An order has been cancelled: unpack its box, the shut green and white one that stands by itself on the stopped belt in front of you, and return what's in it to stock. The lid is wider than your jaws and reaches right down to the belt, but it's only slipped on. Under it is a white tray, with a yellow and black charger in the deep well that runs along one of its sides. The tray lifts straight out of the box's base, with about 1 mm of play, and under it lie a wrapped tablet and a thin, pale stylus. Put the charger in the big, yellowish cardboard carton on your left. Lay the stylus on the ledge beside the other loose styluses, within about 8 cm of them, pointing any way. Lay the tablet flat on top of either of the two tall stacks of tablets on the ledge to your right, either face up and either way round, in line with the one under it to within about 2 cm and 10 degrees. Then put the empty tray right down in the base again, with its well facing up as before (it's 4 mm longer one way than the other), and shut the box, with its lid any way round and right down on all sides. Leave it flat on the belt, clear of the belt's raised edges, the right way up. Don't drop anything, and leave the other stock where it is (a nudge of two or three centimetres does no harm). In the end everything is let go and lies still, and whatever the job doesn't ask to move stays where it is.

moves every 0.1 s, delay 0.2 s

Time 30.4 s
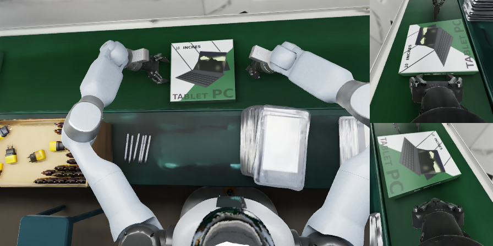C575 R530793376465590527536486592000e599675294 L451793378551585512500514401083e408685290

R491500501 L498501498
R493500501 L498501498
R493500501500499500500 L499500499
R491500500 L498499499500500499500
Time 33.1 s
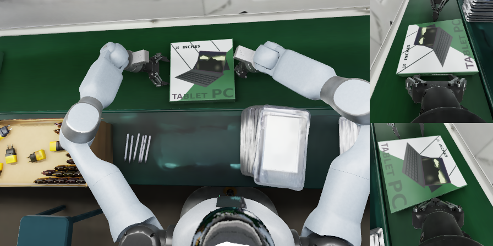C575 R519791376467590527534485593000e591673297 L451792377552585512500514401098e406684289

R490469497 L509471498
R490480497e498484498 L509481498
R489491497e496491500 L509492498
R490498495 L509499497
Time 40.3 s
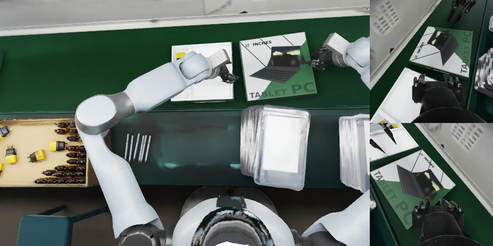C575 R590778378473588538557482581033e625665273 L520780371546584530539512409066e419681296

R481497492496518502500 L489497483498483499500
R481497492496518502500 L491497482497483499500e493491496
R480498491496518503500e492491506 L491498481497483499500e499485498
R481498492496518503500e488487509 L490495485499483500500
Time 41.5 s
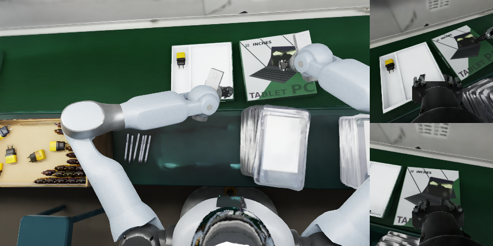C575 R567774371493592538598500519033e616657279 L506775354518586549593502462065e413675293

R503501499e491488503 L498500493499495500500
R504499500 L499500494499496500500
L497500494499493499500
L497500493499492499500
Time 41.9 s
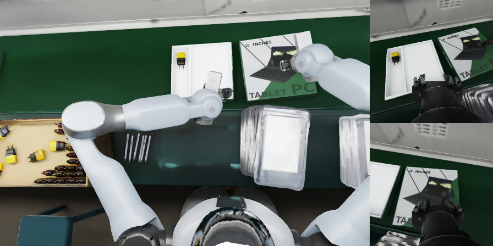C575 R568774371493592538598500518033e614655279 L504775352512586550597501474065e413676293

Re489488504 L497500492499493500500
Re487486505 L498499493499494500500
R501498502 L500500495499497499500
L501501498
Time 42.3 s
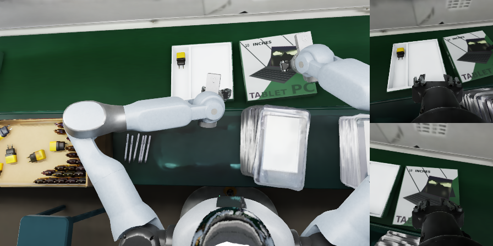C575 R568774371493592537598500518033e613653280 L502774350507586550599501485065e414676293

L501501499
hold
hold
hold
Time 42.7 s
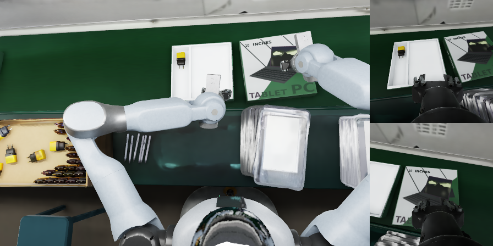C575 R568774371494592537598500518033e611652280 L502774349507586550599500486065e414677293

hold
hold
hold
L490503511498499501470
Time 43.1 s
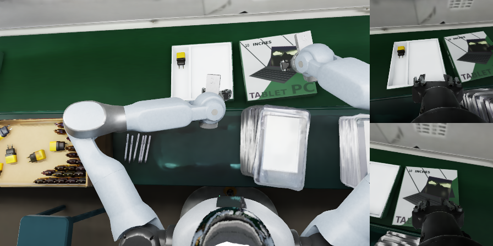C575 R568774371494592538598500518033e611651280 L502774349507586550599500486065e414677293

L480506522497497501470
L473506530498495500478
L473507528497496501493
L472508528496496501500
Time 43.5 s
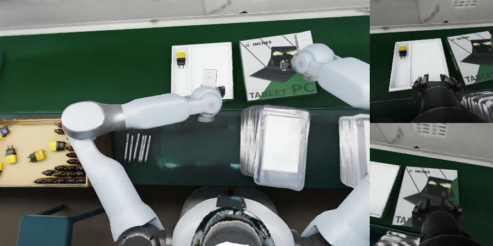C575 R568774371494592538598500518033e611651280 L498775354506588547599499488038e413677293

L473507529497496501500
L471508529497495501500
L473508528497495501500
L472507529497495501500
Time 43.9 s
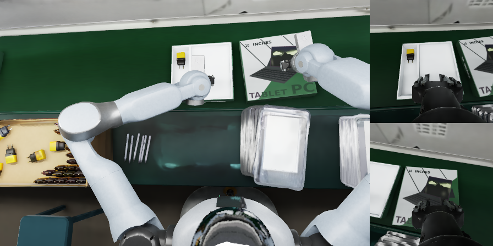C575 R568774371494592538598500518033e611651280 L489778363504590544600500492034e411677291

L472508528497496501500e500507500
L473510529497496501500e502508502
L482507520499497500500
L489507513
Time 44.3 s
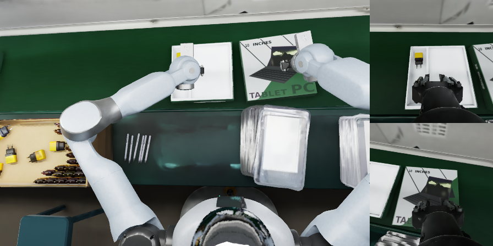C575 R568774371494592538598500518033e611651280 L477782374501592538600500498034e411679292

L493510508499499500500
L492515506
L496516505
L497518502
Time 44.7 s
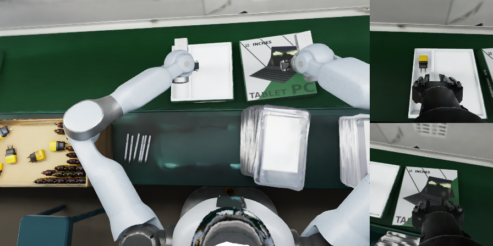C575 R568774371494592538598500518033e611651280 L473785379501593537600499500034e412682292

L498518502
L497511502e505499503
L498505501e504496502
L497504501500500501467
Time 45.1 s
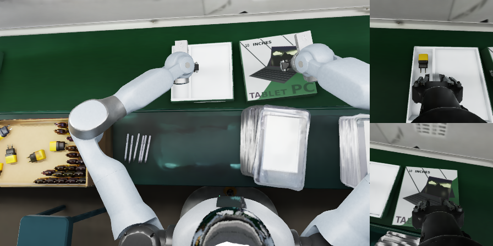C575 R568774371494592538598500518033e611651280 L472791380501593537600499500034e413684293

L497504500500500501467
L494504500500499502477
L498504498500500500489
L499504498500500500489
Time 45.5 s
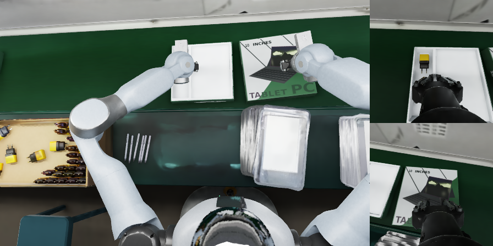C575 R568774371494592538598500518033e611651280 L472791381500593537600500500012e414683294

L499504498500500500489
L499504498
L499504498
L499497498
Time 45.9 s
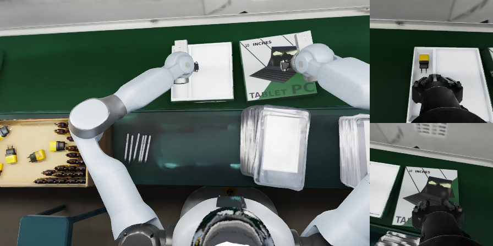C575 R568774371494592538598500518033e611651280 L472791380500593538600499500012e414683293

L499489498
L499483499
L499480500
L500476501
L500472501
L500480502
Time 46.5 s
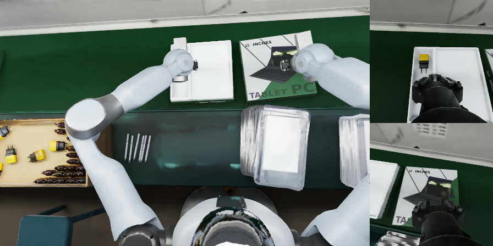C575 R568774371494592538598500518033e611651280 L472785380500593537600500500012e412680293

L500491502
hold
hold
hold
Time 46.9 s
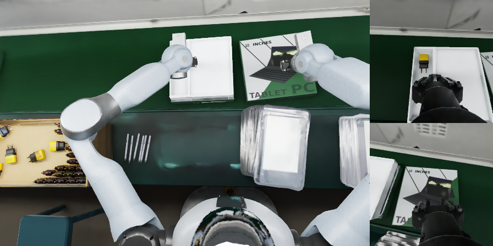C575 R568774371494592538598500518033e611651280 L472779380500593537600500500012e411677292

hold
L484500501
L469500502
L461499503
L465499502499501500490
L466499502
L463499504e488488490
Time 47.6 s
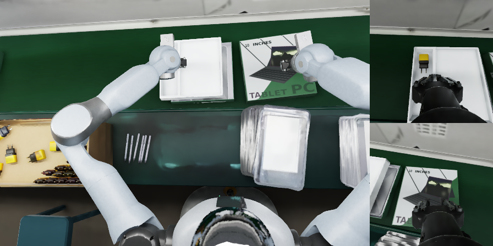C575 R568774371494592538598500518033e611651280 L460779380500593537600500500012e405676288

L463499504e490485490
L463497504
L461498504
L462499504
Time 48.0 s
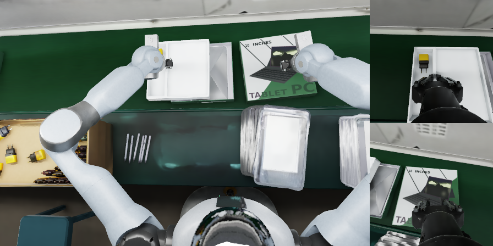C575 R568774371494592538598500518033e611651280 L447779380501593536600499499012e400673283

L463498504e494488492
L463498504500500501490e496485493
L461497505
L461498504
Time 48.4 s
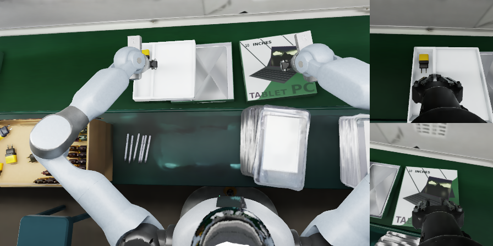C575 R568774371494592538598500518033e611651280 L434779380501593536600499499012e396671279

L461499503e496490494
L462498504500500500490e500487497
L461497506
L461497505
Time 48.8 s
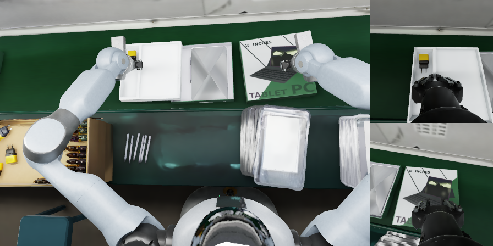C575 R568774371494592538598500518033e611651280 L417779380501594535600500498012e393668275

L465502503
L470505504e506493504
L477511503e510493508
L480513503
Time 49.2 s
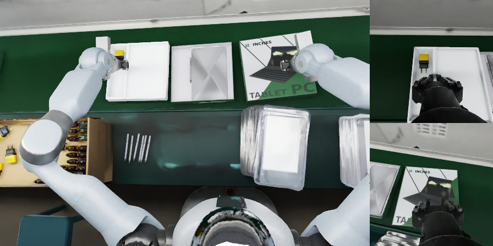C575 R568774371493592538598500518033e611651280 L404779380501593535600500498012e393666274

L486516503
L489521502
L491522501e513504513
L490521501e515502514
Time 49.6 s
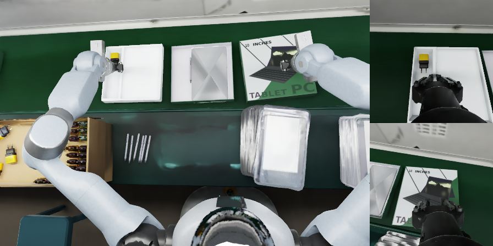C575 R568774371493592538598500518033e611651280 L397784381501593536600500498012e395666276

L492511501500501501523
L495503502500501500523
L498501501500500501520
L501502500500500500506
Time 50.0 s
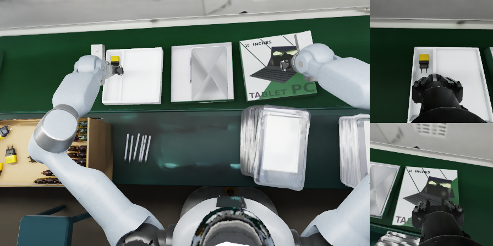C575 R568774371493592538598500518033e611651280 L394791381501593536600500498021e398668280

L503502500
L503502500
L502501499
L502501499
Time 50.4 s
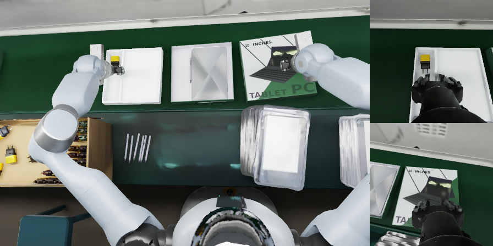C575 R568774371493592538598500518033e611651280 L393791381501593536600500498033e398668280

L499487502501500500525
L497472505502500500525
L488475511505500500518
L483487513507500500505
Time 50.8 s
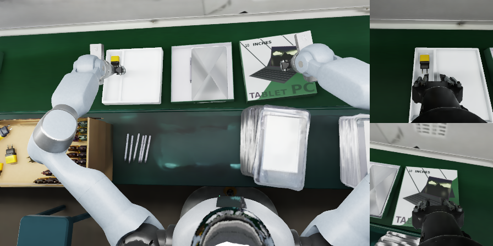C575 R568774371493592538598500518033e611651280 L394789381501593536600500497047e398667280

L482497510506499500500e502497501
L485497509505499501500e505496504
L488495509504499501500
L491495508503499500500
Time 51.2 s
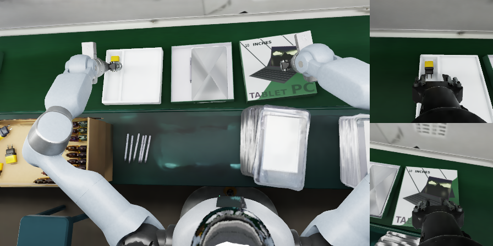C575 R568774371493592538598500518033e611651280 L389784385502590544600499497058e397665278

L491496506503499500500
L491497506
L491497506503500500500e503498502
L491496507503500501500e503498502
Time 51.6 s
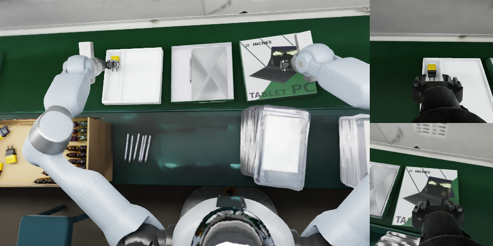C575 R568774371493592538598500518033e611651280 L387783388501588547600500498058e397665278

L493497504
L496497503
L498498502
L498498502
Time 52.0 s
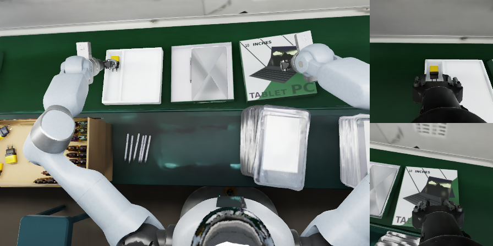C575 R568774371493592538598500518033e611651280 L384783389501587549600500498058e398665279

L498498501
L498498501
L498498501
L499498501
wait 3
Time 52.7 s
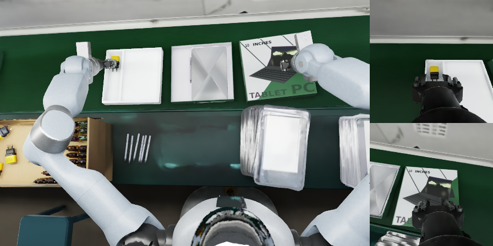C575 R568774371493592538598500518033e611651280 L384782389501587549600501498058e398665279

hold
L502509510501498503494
L504518521501496507494
L508522515500498505500
L504518507
L496517501
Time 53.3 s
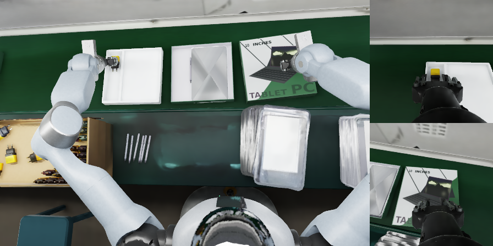C575 R568774371493592538598500518033e611651280 L385786394494586550600506501053e401668283

L501517502
L503510502
L501503501
L501500501500500499460
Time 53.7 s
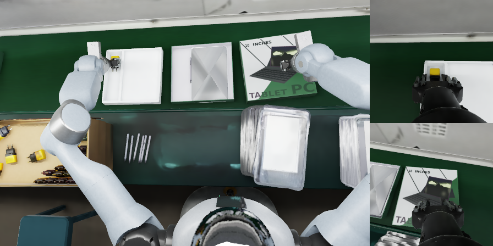C575 R568774371493592538598500518033e611651280 L384793395493586550600507501053e403673286

L502500501500500499460
L502501500500500500460
L502502499499500500464
L502501499499500500464
